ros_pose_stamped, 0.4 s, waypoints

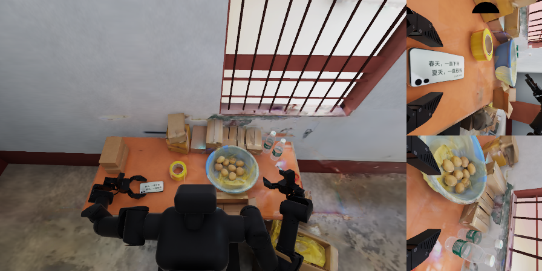R 374 -433 175, 74 35 -58, 41 -91 -3, 108. L 341 340 21, 10 -88 -46, -99 -12 1, 95. Camera -191 -43 1388, 57 1 -82, 1 -100 -1
right_pose: {position: {x: 0.3741, y: -0.4327, z: 0.1749}, orientation: {x: -0.869, y: -0.180, z: -0.447, w: 0.107}}
right_gripper: {position: 0.1078}
left_pose: {position: {x: 0.3409, y: 0.3400, z: 0.0209}, orientation: {x: 0.640, y: -0.566, z: 0.385, w: 0.349}}
left_gripper: {position: 0.0948}

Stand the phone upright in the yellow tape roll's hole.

left_pose: {position: {x: 0.3454, y: 0.3438, z: 0.0249}, orientation: {x: 0.639, y: -0.567, z: 0.388, w: 0.345}}
left_gripper: {position: 0.0951}
